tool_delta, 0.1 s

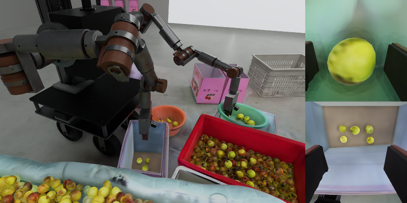R -33 644 668, 0 100 0, -8 0 -100, 57. L 471 730 917, -4 98 -19, -58 -17 -79, 58. Base. Camera 952, 0 56 83, 100 0 0

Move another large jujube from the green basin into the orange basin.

R500500500500500500499 L500500500500500500490 B500500500
